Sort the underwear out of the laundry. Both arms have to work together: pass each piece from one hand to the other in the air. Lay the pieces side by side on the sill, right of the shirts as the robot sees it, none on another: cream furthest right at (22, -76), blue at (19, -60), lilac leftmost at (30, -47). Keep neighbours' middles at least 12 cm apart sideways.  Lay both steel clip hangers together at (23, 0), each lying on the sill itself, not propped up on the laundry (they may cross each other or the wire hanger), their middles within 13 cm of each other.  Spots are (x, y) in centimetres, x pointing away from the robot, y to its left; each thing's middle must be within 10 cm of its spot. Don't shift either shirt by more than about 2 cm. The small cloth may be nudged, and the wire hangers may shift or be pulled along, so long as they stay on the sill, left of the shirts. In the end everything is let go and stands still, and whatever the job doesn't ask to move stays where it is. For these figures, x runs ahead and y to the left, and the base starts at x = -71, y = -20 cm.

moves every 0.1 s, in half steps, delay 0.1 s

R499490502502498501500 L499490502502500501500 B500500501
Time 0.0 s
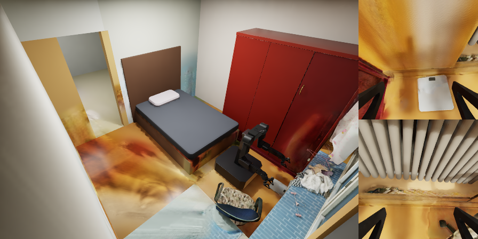C537 R803999571546551428422485439099e724999659 L906999662560556443424517437099e835999755

R499478502503494503500 L497476500502500504500
R496444502506490505486 L496442499500502506491
R487418497508486509486 L496416502501502508491
R485380490504482508478 L503386505501500508486
R487360484504480508486 L506366502501500508490
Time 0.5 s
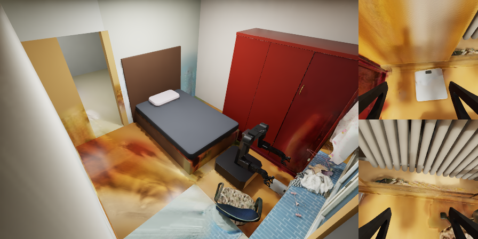C537 R801999576548565441430487429077e721999654 L902999664552568447422512439085e838999754

R489352483502480507479 L507352495499500507485
R487356484504480508487 L505354497498500509490
R486364483505480509485 L504360495498500509488
R485364477505480509492 L504364495499500507494
R483368467505482509494 L503366484501502508495
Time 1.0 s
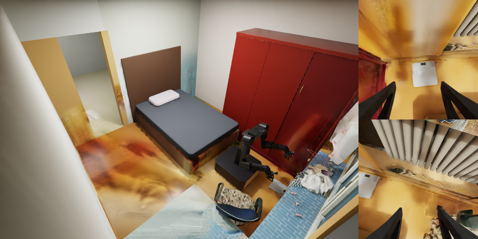C537 R799982575551577463449492414046e715983630 L899987663538578450421499439062e859986750

R481372460505482509500e438364359 L502368479499502510500e767296565
R481378458508482512500e402312347 L513374488517508496500e763238554
R457394446502482528500 L506380484516506500500
R473400454507484519500 L492380467510508503500
R481410463510484516500e469332437 L484392466508506512500e566322459
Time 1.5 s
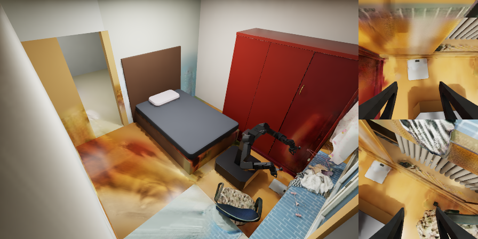C537 R798955570552583480467498406046e706954606 L899960658528584453420493440061e894949751

R474430462505492515500e474362460 L502400479509502505500
R472444458502498513500 L517408486506498502500
R489476482505498507500 L505456491508498506500
R492492488 L508478496e505444497
R491496495e483458499 L503488500503498503500
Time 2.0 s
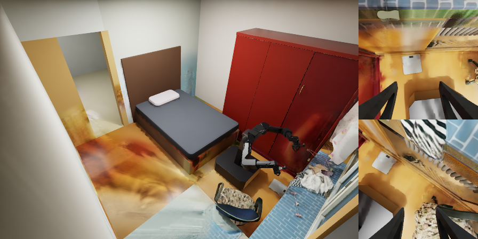C537 R795945565546588487473500404046e704931598 L898943654522587456419491442061e902922745

R492494494e480450499 L509484502
R482490487 L507488501
R490492494 L506492502e500478506
R493496496 L503496503e500480506
R495498496 L509494505
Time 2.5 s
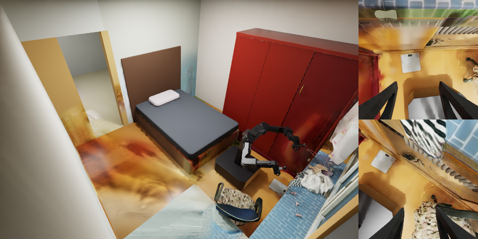C537 R795945565545588487473500404046e702926598 L898941653522588457419491442061e902918744

R495498496 L505498504
R494496495 L505498504
R497498497 L503498503
L503498503
hold
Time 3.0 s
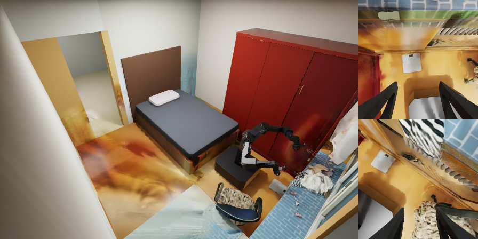C537 R794944564545588487472500404046e702926597 L899941654522588457420492441061e903917744

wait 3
B505499500
B510498500
B515497499
B518496499
B520496499
B520496499
